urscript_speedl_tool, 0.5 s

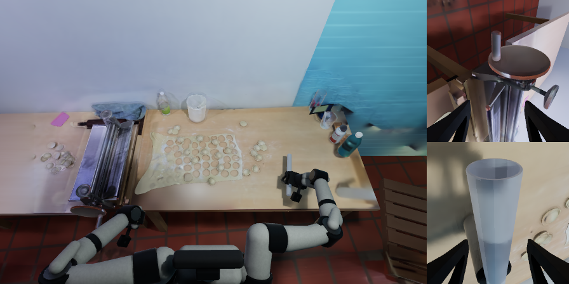R 396 1183 526, -30 90 32, -92 -37 16, 59. L -425 1080 297, -76 63 16, -64 -77 0, 54. Camera 1270, 0 84 55, 100 0 0

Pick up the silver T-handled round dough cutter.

speedl(in_tool([0.003, -0.003, 0.001, -0.01, 0.00, 0.00]), a=5) # right
rq_move(255) # right
speedl(in_tool([0.000, 0.000, 0.000, 0.00, 0.00, 0.00]), a=5) # left
rq_move(101) # left
